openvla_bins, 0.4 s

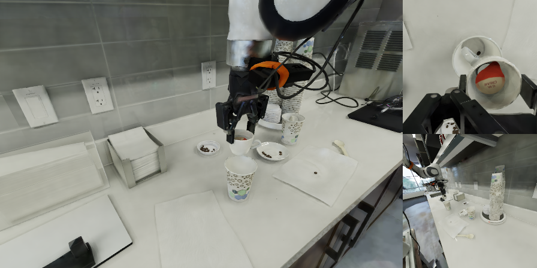R 97 6 485, 1 89 46, -84 26 -47, 63. Camera 447, -3 -88 -48

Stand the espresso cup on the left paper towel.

103 147 104 128 122 125 66
